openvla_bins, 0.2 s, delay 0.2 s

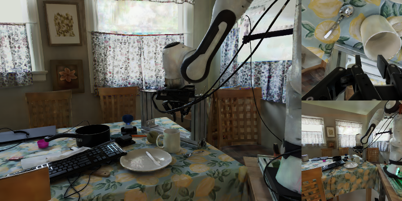R 131 86 962, 14 89 44, -93 -3 37, 32. Camera 416, -3 -99 -17

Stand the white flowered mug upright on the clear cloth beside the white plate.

128 128 128 128 128 128 93
